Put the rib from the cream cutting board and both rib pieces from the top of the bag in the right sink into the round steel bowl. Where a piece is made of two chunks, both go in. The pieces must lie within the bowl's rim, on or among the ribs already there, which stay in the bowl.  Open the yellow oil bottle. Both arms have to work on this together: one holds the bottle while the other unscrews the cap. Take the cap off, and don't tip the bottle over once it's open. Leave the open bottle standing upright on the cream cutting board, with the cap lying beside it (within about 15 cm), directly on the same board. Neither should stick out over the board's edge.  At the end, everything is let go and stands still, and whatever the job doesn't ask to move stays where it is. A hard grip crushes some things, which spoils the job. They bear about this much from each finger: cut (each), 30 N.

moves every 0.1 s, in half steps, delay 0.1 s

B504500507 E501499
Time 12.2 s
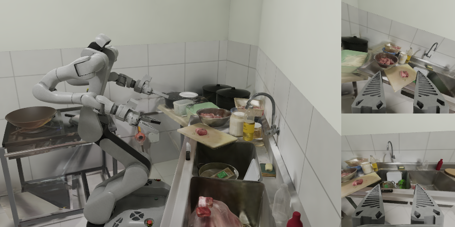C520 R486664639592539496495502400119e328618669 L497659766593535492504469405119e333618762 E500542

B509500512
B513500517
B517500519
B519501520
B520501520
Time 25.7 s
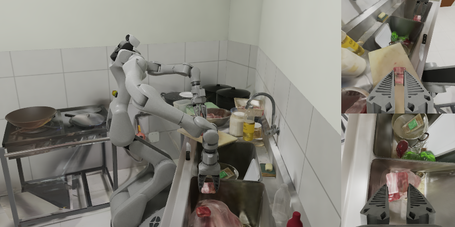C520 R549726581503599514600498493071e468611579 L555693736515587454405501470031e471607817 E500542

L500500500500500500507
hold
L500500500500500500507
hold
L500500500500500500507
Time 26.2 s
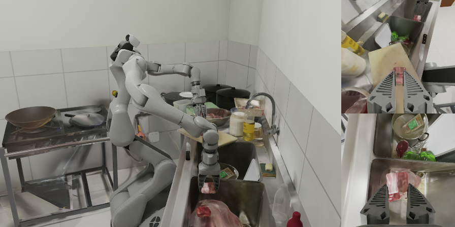C520 R549726581503599514600498493071e468611579 L555693736515587454405501470026e471607817 E500542

hold
L500500500500500500507
hold
L500500500500500500507
hold
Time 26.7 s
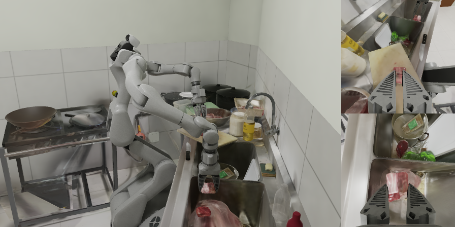C520 R549726581503599514600498493071e468611579 L555693736515587454405501470022e471607817 E500542

L500500500500500500507
hold
L500500500500500500507
hold
L500500500500500500507
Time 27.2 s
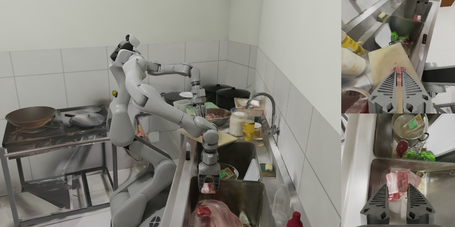C520 R549726581503599514600498493071e468611579 L555693736515587454405501470017e471607817 E500542

hold
L500500500500500500507
hold
L500500500500500500507
hold
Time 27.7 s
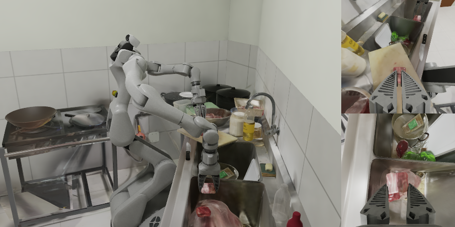C520 R549726581503599514600498493071e468611579 L555693736515587454405501470012e471607817 E500542

L500500500500500500507
hold
L500500500500500500507
hold
L500500500500500500507
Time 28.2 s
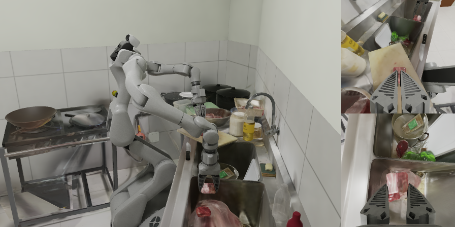C520 R549726581503599514600498493071e468611579 L555693736515587454405501470007e471607817 E500542

hold
L500500500500500500507
hold
L500500500500500500507
hold
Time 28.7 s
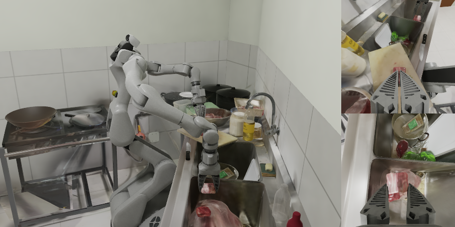C520 R549726581503599514600498493071e468611579 L555693736515587454405501470003e471607817 E500542

L500500500500500500507
hold
L500500500500500500507
hold
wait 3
L499502504500500500540
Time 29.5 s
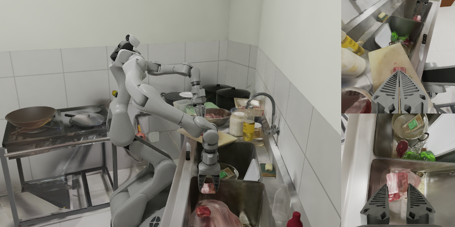C520 R549726581503599514600498493071e468611579 L555693736515587454405501470000e470607817 E500542

L497504510500500500540
L495506517500500500540
L493508523498500499540
L491508527498500499540
L491510529500500500537e484480516
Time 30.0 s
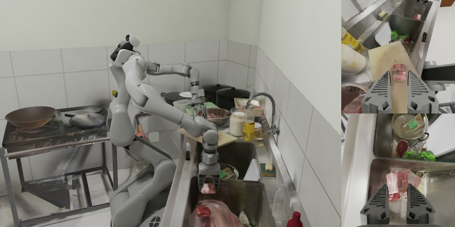C520 R549726581503599514600498493071e468611579 L553695741515587453405501470078e468606819 E500542

L493508523500500500522e490478512
L503498522501500498510
L505496512
L503498503
hold
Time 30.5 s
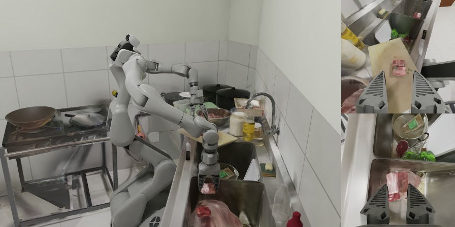C520 R549726581503599514600498493070e468611579 L552696744515587454405501470099e466604821 E500542

hold
hold
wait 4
L502508494
L503518490500502500500
L506536481500504500496
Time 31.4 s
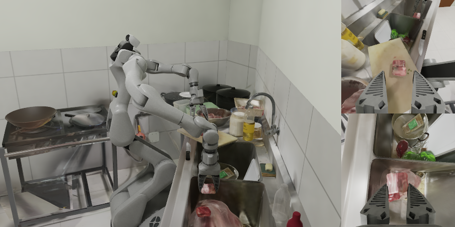C520 R549726581503599514600498493070e468611579 L552697743514587453404500471099e467605819 E500542

L509548478502506501500
L511554472502506501500
L514554471
L510544476501502498495
L506534481500502500495
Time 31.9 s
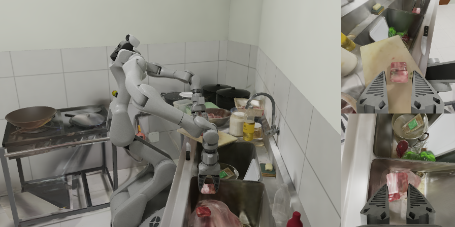C520 R549726581503599514600498493070e468611579 L554709737512587453403499474093e472610815 E500542

L506524489500502500494
L504516493501500498494
L503510499501500498494
L501506503503500499494
L503504503503500499494
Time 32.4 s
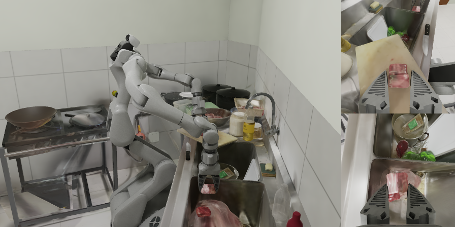C520 R549726581503599514600498493070e468611579 L554713735512587452403499475081e473612813 E500542

L501502503500500500494
L503502503500498500494
L503502503501500498494
L501502503500500500494
L501500503500500500494
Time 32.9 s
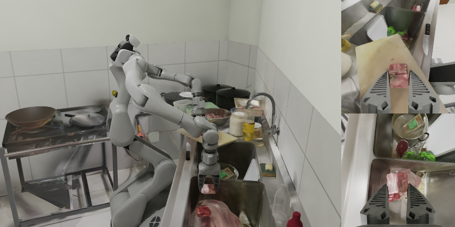C520 R549726581503599514600498493070e468611579 L555713735512587453403500475068e473612813 E500542

L499500502500500500494
L500500500500500500494
L500500500500500500494
L500500500500500500494
L500500500500500500494
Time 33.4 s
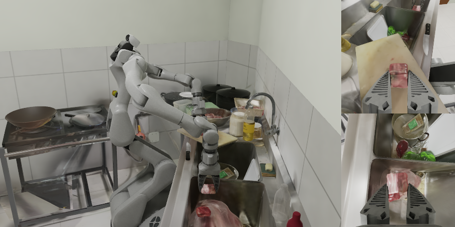C520 R549726581503599514600498493070e468611579 L555713735512587453403500475061e473612813 E500542

L500500500500500500495
L500500500500500500495
L500486500500500500507
L500474500
L501448503
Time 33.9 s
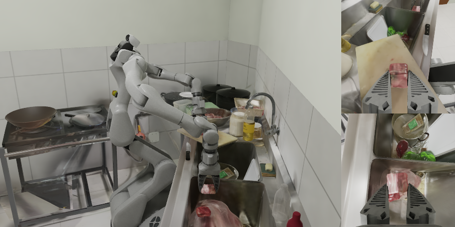C520 R549726581503599514600498493070e468611579 L554711735512587453403500475060e473611814 E500542

L502426501
L502416501
L502418501
L502438501
L500456500e506464508
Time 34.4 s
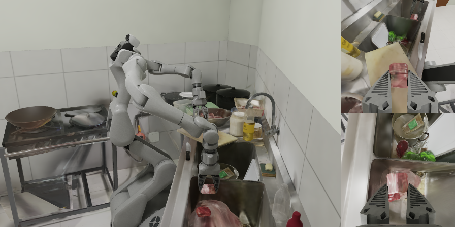C520 R549726581503599514600498493070e468611579 L555693735512587453403500475060e473604816 E500542

L498478499e504474506
L506488506
L501496503
hold
hold
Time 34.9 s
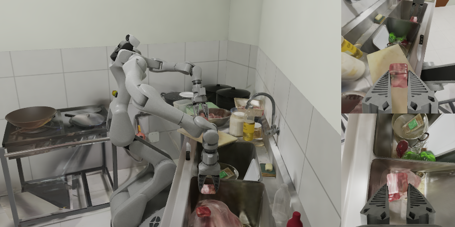C520 R549726581503599514600498493070e468611578 L555691735512587453403500475060e474601817 E500542

hold
R502486501 L505496510
R504470501 L509494524
R508444502 L520486550
R507424504 L530480570
R508416528502502501500 L543476596503498499500
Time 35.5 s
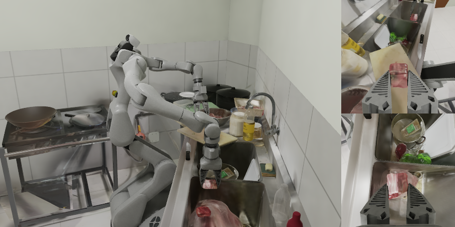C520 R552715582503599514600498494070e467610578 L558688743511587452403499475060e473597818 E500542

R506418548504504501500 L547476610503496499500e501454509
R508438580506508500500 L549482615503488499500e499456508
R508456607509510499500e500474494 L554478614501480498500
R508466631513510498500e508470494 L550492613502468501500
R500480637513510500500 L546504611502460501500
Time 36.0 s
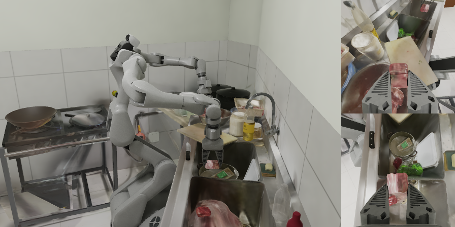C520 R555699604506598521599497486070e467607577 L570685771518588456408500462060e473591820 E500542

R504480640513510500500 L546512613502454501500
R513474643511510497500 L543518615501452503500
R517470644512510495500 L536524604501456503500
R517470644512510495500 L534528591501460503500
R517468644512510495500 L525540565501470503500e518508489
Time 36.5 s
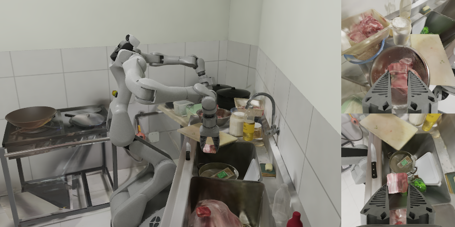C520 R556694641509595531597499476070e475604579 L581688799533589468430501429060e472591820 E500542

R521466643512510495500 L518548543501480503500
R524466642512510495500 L510548522499490502500
R526464641511510493500 L505550504
R543448642510510488500 L500540494
R551434668515512486500e608592570 L498528493
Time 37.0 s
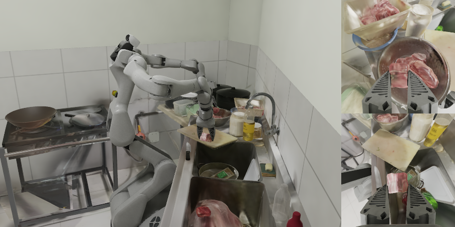C520 R555694670510592538595503467070e490606585 L584699805535589471437500422060e475594818 E500542

R557424703519514485500e625640616 L499516496500500500521
R552416744521512486500e647638646 L499508497500500500521
R549416778521504486500e665614673 L499504497500500500512
R551412792518496485500e671584693 L499502496
R565416783514492483500e662556707 L497492497
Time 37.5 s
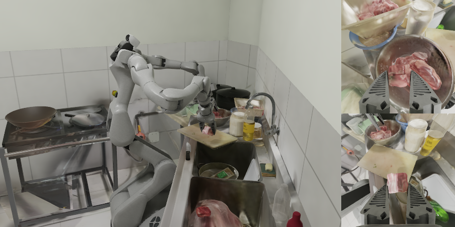C520 R561691698518588544588506454070e505622601 L584701805535589472437500422079e475594818 E500542

R573422763510492482500e638526704 L494482498
R575432724509494484500e603500678 L487456500500502500495
R568450681511498491500 L482432503499504502495
R561472656508502494500 L472410514503506503494
R550480653508502496500 L465398524505510504494
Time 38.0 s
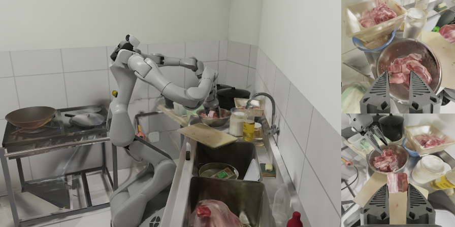C520 R577684747523584548590500456070e527627639 L579689804533590470435499424073e471589821 E500542

R547484648508500496500e531460605 L451398535509518505494
R546488639507500498500e526452597 L441400540513526506494
R550492613508502496500 L428406534519538506494
R537510594508502496500 L418412526523548507495
R522536564505500497507 L408422519525556508500
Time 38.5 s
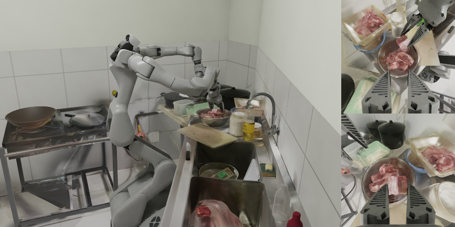C520 R587688775525582551589501455069e531621662 L559670811515596475416499446061e464572824 E500542

R518546543 L413406516526562504500
R514548530500500500507 L424402513525560502500e459360476
R513542525 L432404510523558501500e459370470
R510526520503500499507 L460418506518542497500e466406474
R508514515 L489436501511526493500
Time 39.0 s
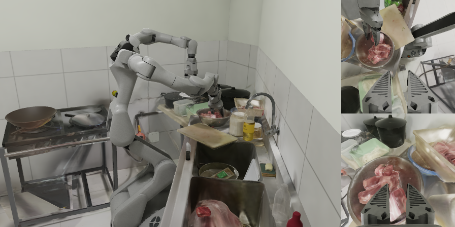C520 R589699782525582552590501455064e528622670 L538656814500599489401498487060e457548821 E500542

R504506508501500498527 L494472498505514497500
R501504504500500500528 L497490501503506499500e497486495
R501500504500500500515 L499496502
L503496499
hold
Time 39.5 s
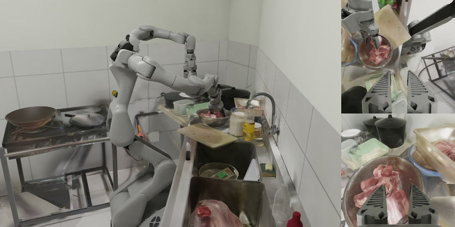C520 R590701783525582552589501455090e528622671 L537652814501600492400500493060e454542820 E500542

hold
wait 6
R499486497
R497472495
R491448482
R485430474
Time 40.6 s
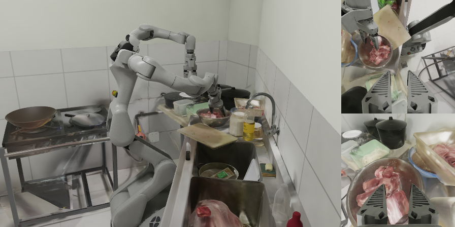C520 R589695783525581552590501456090e529622668 L537652814501600492400500493060e454542820 E500542

R470428450
R455432431
R435462401
R424482385497502501500
R434504367498508499500e478532367
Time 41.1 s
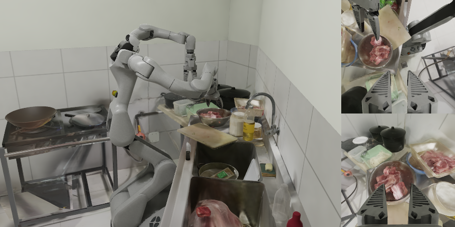C520 R577677766527580553589501455090e529624650 L537652814501600492400500493060e454542820 E500542

R449514359501512498500e472516346
R486514348503522497500
R502522345503526497500
R503532341503528497500
R504536339503530497500
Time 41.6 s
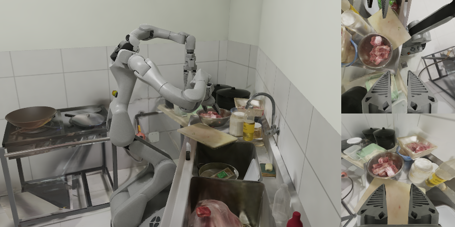C520 R573678731539576551580500440090e517625616 L537652814501600492400500493060e454542820 E500542

R504540337503530499500
R500540336503528499500
R492540336499526502500
R482542334496524505500e381424420
R450560335491520514500
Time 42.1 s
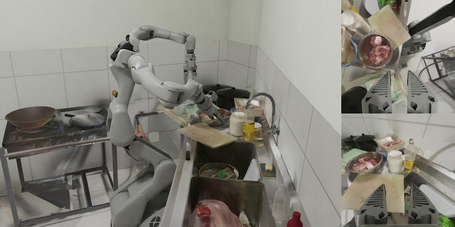C520 R579679698554571545564499423090e494613587 L537652814501600492400500493060e454542820 E500542

R429570311491522522500e326584473
R415578267487526527500e306588477
R408586226483532532500e301566478
R401590207480534536496e314532478
R393586226479530538500e343500479
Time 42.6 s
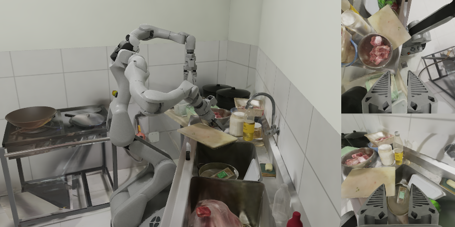C520 R571683666552578536555502417089e472619583 L537652814501600492400500493060e454542820 E500542

R396576281485522533500e386478482
R416554336489516526500
R429540355491514522500
R437532356489514520500e451448482
R439530356491514520500e456434480
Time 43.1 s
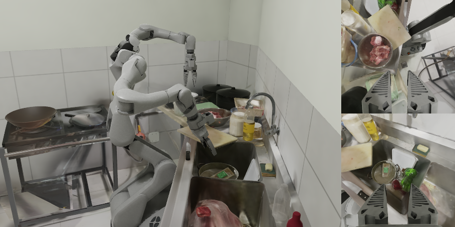C520 R554694620539590520541503409087e449614579 L537652814501600492400500493060e455542820 E500542

R437532358491514520500
R440532359491514520500
R442532360492514518500e485444487
R451542365491514520500e505446485
R458552371491512522500
